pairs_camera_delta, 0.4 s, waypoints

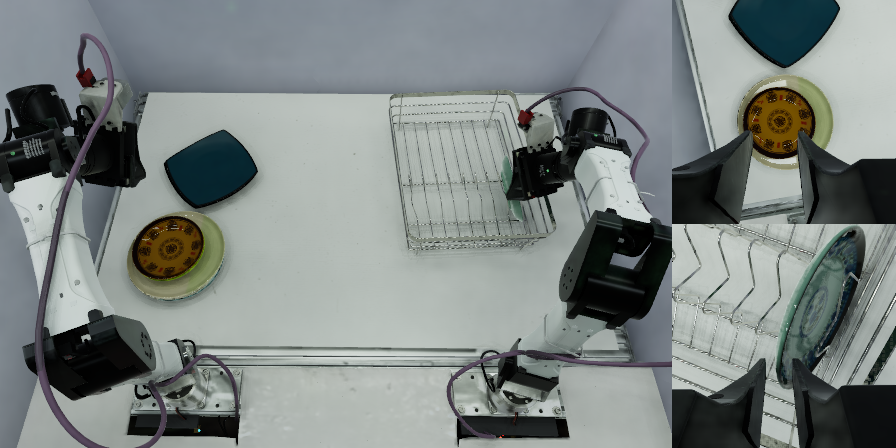R 376 -69 987, -33 1 94, 91 -25 32, 20. L -353 -95 804, 14 -25 96, 98 17 -10, 36. Camera 962, 0 -49 -87

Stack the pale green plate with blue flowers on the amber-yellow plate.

R: position x=+0 y=-1 z=-2 rotation rx=+0.8 ry=-0.1 rz=-0.3 grip=-3 | L: position x=+1 y=-1 z=+0 rotation rx=-0.2 ry=-0.2 rz=-0.5 grip=-1
